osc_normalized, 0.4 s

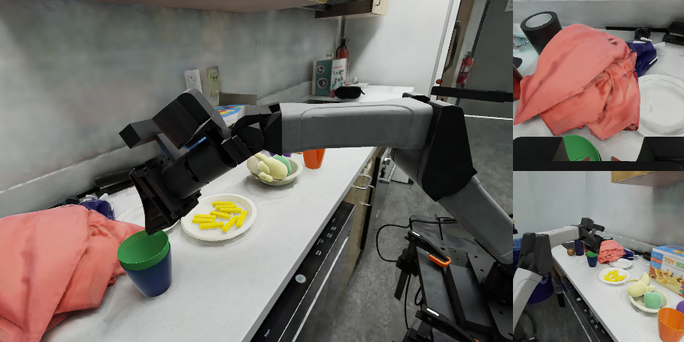R 597 227 99, 81 20 -55, 15 -98 -13, 23. Camera 288 473 374, 37 -81 -45, -92 -39 -5

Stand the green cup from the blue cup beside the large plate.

[-0.002, -0.002, 0.004, 0.008, 0.001, -0.004, 0.38]
